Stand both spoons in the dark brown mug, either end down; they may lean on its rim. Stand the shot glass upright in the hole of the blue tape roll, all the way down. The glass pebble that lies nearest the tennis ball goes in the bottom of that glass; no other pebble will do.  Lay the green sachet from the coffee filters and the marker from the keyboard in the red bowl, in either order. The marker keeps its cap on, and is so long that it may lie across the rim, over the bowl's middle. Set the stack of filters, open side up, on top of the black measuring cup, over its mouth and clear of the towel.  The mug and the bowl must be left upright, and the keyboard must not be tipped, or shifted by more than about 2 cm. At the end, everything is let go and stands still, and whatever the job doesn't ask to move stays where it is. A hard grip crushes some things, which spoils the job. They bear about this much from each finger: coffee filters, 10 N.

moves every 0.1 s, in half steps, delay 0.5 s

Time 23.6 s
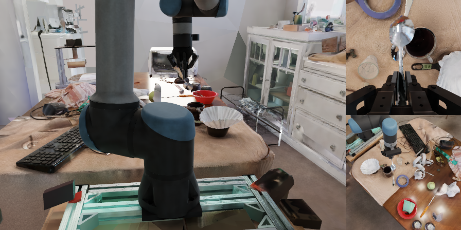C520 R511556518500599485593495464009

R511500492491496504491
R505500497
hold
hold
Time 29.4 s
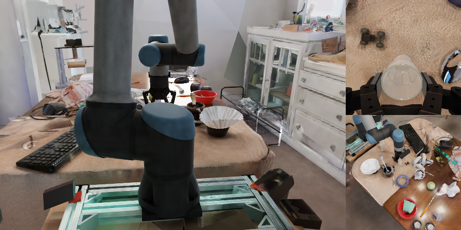C520 R487594515500600500600500502049

hold
hold
R502482502
R503462504
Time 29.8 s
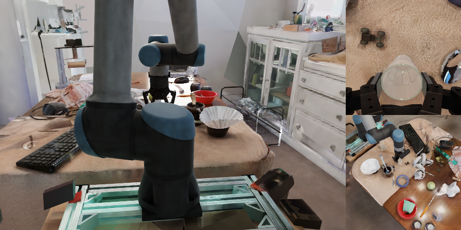C520 R487594515500600500600500502049

R522442534498504500490
R542436563496506503490
R566450599493508504490
R574470609493506504490
R578488617490508502490
R575488615493508504490
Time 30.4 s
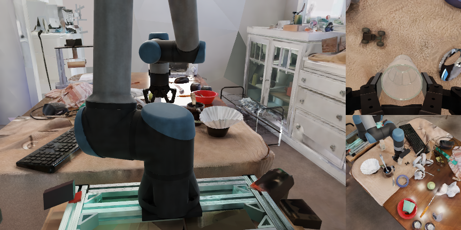C520 R487590516500600499600500502049

R566490601493506504490
R557490586495506503490
R539494559496504501490
R527494543
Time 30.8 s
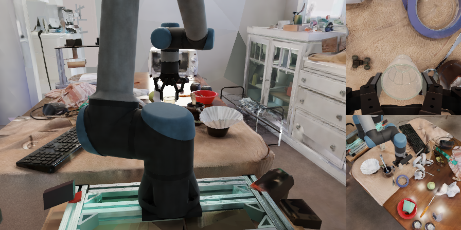C520 R498583532498600495600502498049

R512498520
R506498511
hold
hold
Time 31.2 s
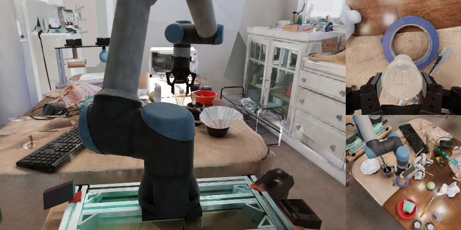C520 R509582549496599490600503494049

hold
hold
R502518502498500500490
R502538500
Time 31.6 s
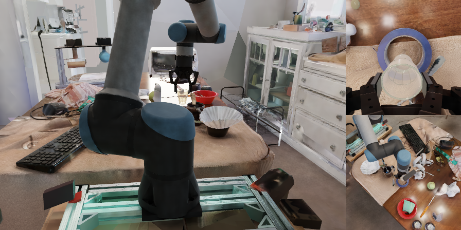C520 R512581552496599490600503493049

R504556499498500502490
R502558500
R502550500
R500540500
R500520498
R500510498
R500502498498500502519
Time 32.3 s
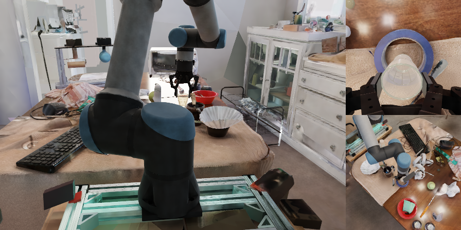C520 R512589553495599489600504493049

R500500500500500502519
R498500500500500500519
R498500500500500500514
hold
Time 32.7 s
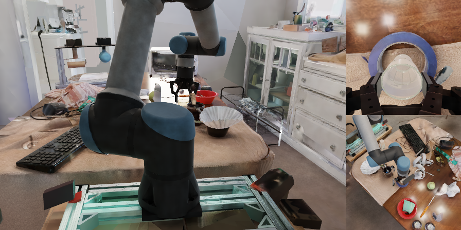C520 R513594553495599489600504493049

hold
hold
hold
R500478500
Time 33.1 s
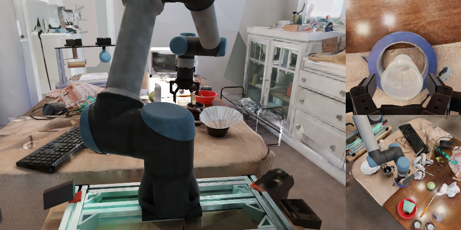C520 R513594553495599489600505493067

R500456500
R492444532498512498500
R485446563494526499500
R469474594489540498500
R458502601488546501500
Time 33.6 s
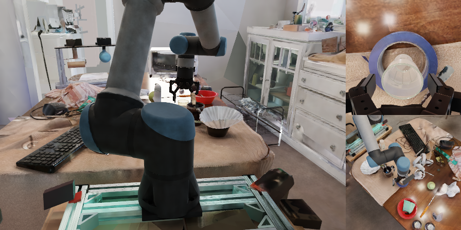C520 R512594553494599488600505493068

R436536593488546501460
R423548580488544501460
R420554556490536500460
R427550544492532500474
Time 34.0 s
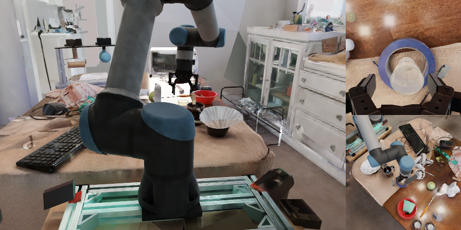C520 R510585561493599486598504480068

R446536526494522499488
R459526519494516499500
R479514508496506501500
R488508502
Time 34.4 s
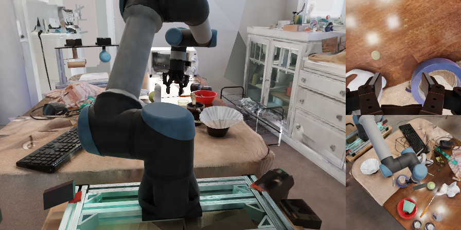C520 R499592577489598481589502454038

R496504499
hold
hold
R497520495
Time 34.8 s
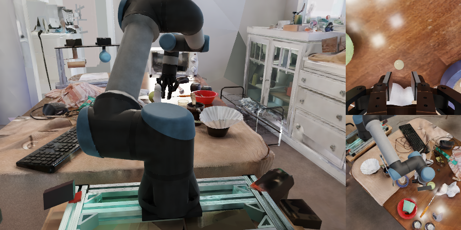C520 R492596580487597480583500445026

R494538491
R494544489
R494538491
R494532493
R494530493
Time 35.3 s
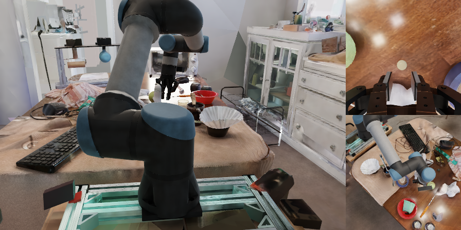C520 R491597580486597480583500444026

R495520495
R495510497
R496504499
R498504498
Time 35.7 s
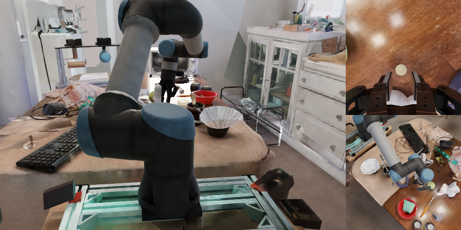C520 R490603579486597480583500444026

R498504498
R498504498
hold
hold
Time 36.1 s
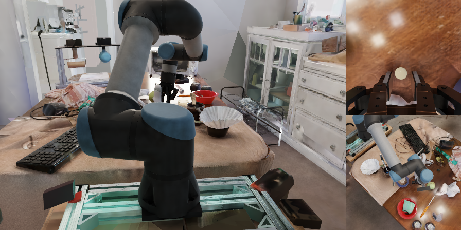C520 R490606578486597480583500444026

hold
R500502500
R500504500
R500502500500500500474
R500500500500500500474
R500500500500500500475
R502496498500500500485
R502496500502500500485
R500500500500500500485
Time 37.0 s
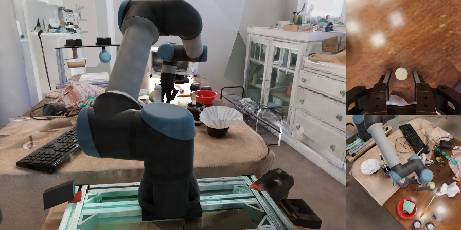C520 R490607578486597479583500444026

R500500500
hold
hold
hold
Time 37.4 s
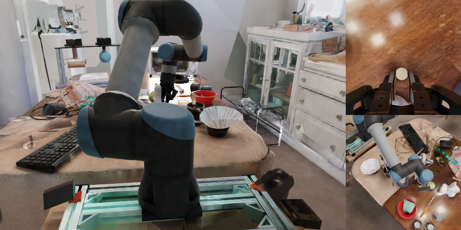C520 R490607578486597479583500444015

hold
R505480503
R506460507
R520434498502506498490
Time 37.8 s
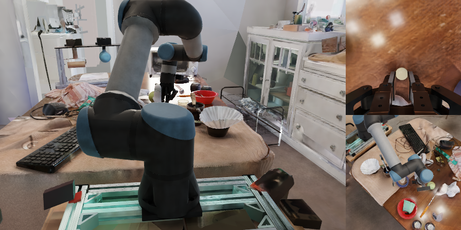C520 R490607578486597479583500444015

R534418487507510494490
R556412454512520489490
R568416433516526487490
R576432415517534484490
R578444414519534482490
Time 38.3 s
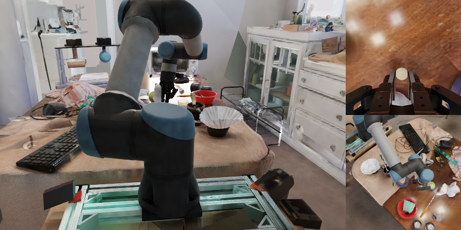C520 R490603578486597479583500444015

R571462422517530484490
R565472431516526487490
R547482453512518489490
R534484466509514492490
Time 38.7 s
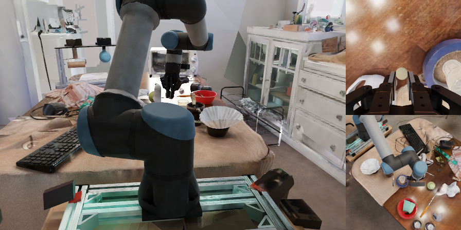C520 R498591570490599486575499434015

R518486486505506495490
R511488494
R506490501
R506490501
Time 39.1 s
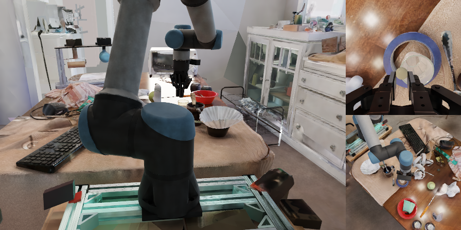C520 R510586556497600497562499422015

R506490501
R504492499
R502496500
hold
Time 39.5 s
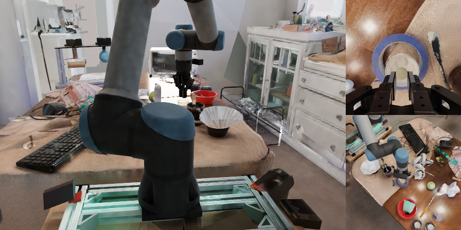C520 R512586553500600499559499419015

hold
hold
R502514500
R502528500
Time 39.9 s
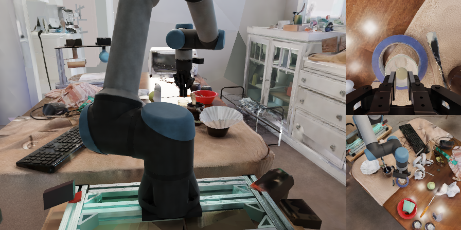C520 R513585553500600500559500419015

R502538500
R500540498
R500536498
R500534498
R500524498
R500516498
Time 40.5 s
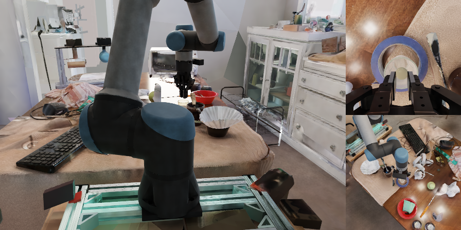C520 R513587553500600500559500419015

R500510498498500500514
R500508498
R500508498
R500506498498500500496
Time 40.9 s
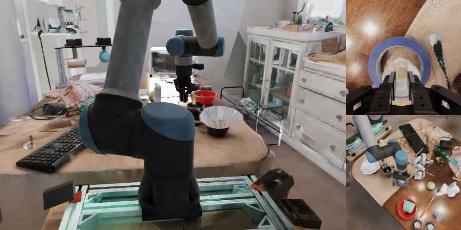C520 R513591553500600501559500419015

R500506498498500500489
R500504500498500500489
R498502500
hold
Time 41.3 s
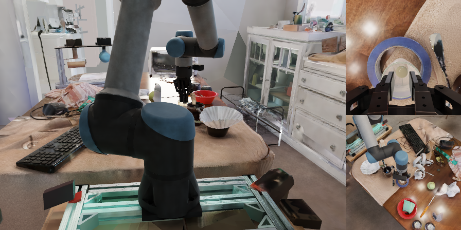C520 R513592553500600500559500419029

hold
hold
R500480500
R500462500
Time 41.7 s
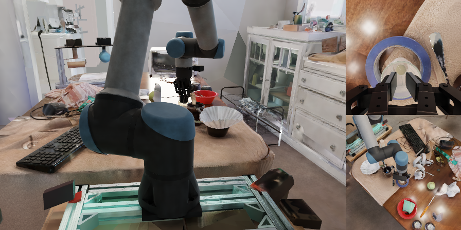C520 R513593553500600499559499419017

R495432495502500500500
R492414491504500497500
R475426468517492484500
R459452449529486473500
R444474428539482463540
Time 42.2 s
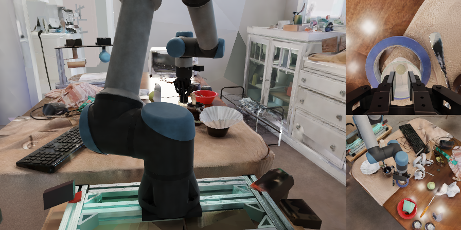C520 R513592553500600499559499419017

R442476426539482463540
R447484423539480461540
R453490422539480461530
R471508418539480461518
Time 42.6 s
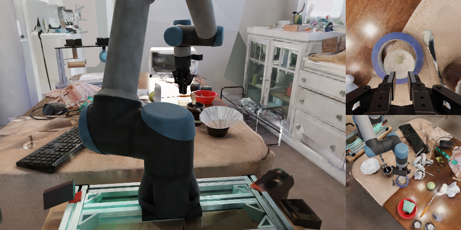C520 R511580549505600504561500421017

R482522416537482464506
R507546419532484469500
R525562423527486474500
R536566437520490479500
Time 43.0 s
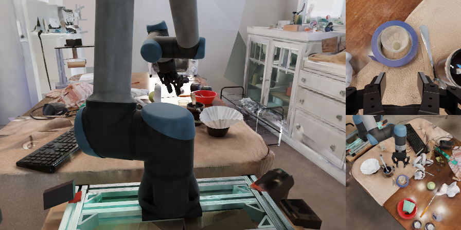C520 R501578536526592529570503429048

R534558448517492482500
R526540468512494487500
R519530475509496492500
R510514490
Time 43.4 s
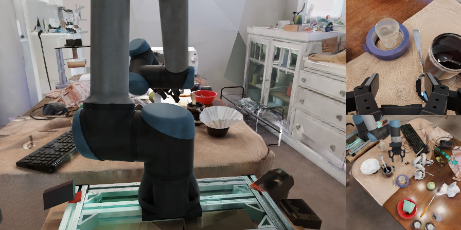C520 R500583521540576552578502437060

R503508493
hold
hold
R505508503489498506500
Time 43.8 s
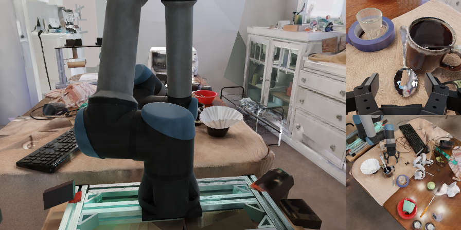C520 R505592513545565561581500441060

R508518509481498514500
R513524514470500521500
R512526518468500525500
R512528518477500517500
R512530516488500511500
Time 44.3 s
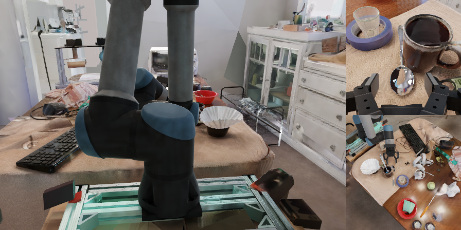C520 R506594512545565562581500441060

R509532512
R508530511
R506518507
R503508504
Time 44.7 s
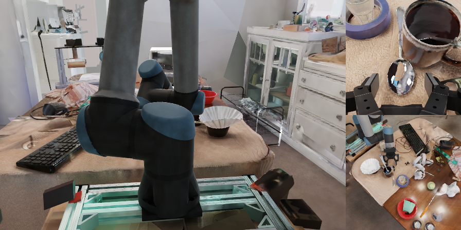C520 R508599514535580549581500442060

R502498502502500500460
R500498502502500500460
R500498502502500500460
R500500500500500500460
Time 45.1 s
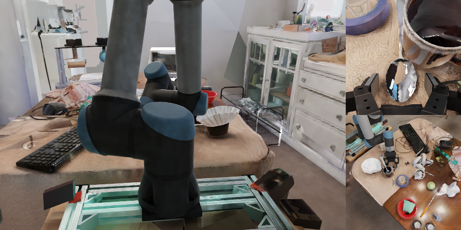C520 R509604516533582546581500442060

R500500500498500500460
R500500500500500500460
R500500500500500500460
hold
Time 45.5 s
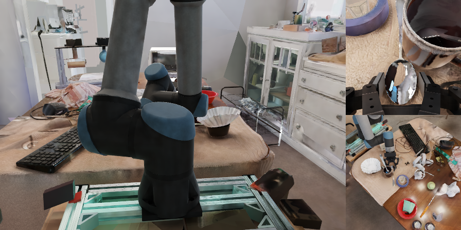C520 R509604516533582547581500442041

hold
hold
R496480499
R489462498
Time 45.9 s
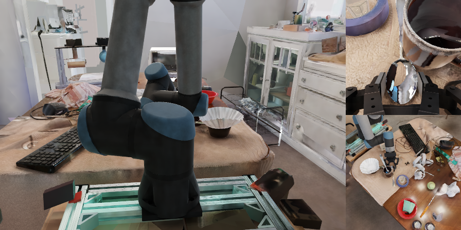C520 R509605516533582546581500442041

R479422496
R473398496
R473374496498502502490
R477372497495504507490
R490380500486514521490
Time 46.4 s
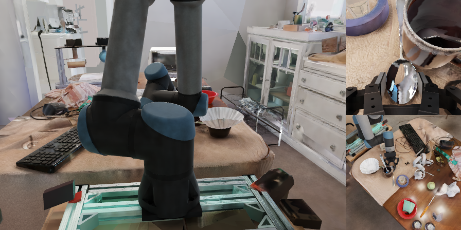C520 R509603516533582546581500442041

R498390500478522533490
R507398505472528543490
R509398504472528543490
R513398505472528543490
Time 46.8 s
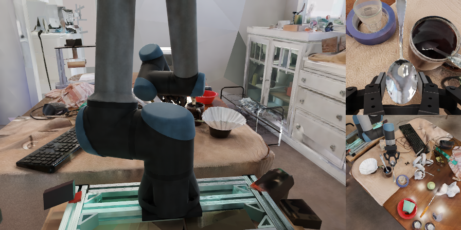C520 R505586515533583545581500441041

R515398505474528540490
R515414505471532545490
R513430505468534550490
R513448505462536553490
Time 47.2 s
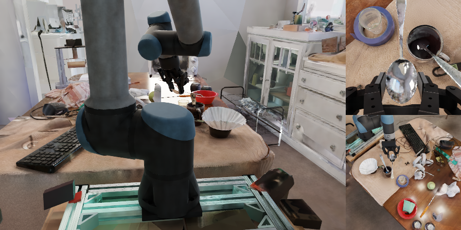C520 R505565514516595525570507429041

R513452505462534553490
R511462506469530545490
R511468506474528540490
R507480505483520526490
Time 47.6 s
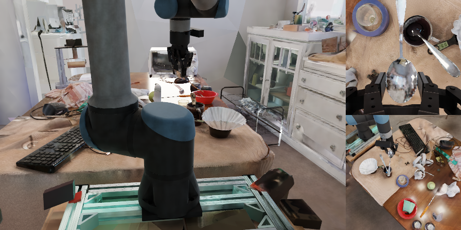C520 R507550515492600505553509415041

R507484505486514519490
R505492503495506507490
R505496505
R503500504
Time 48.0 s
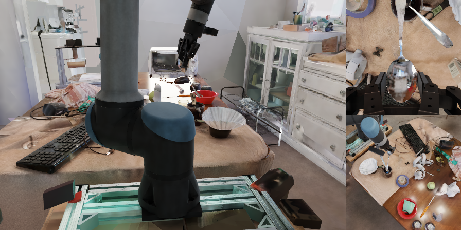C520 R508542515462592489534503406041

hold
hold
R503518504
R505534503
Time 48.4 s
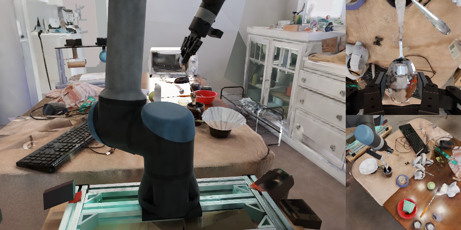C520 R509540515454588486528499404040

R506560501
R508570500498500502490
R510578500
R510576500
R508560498
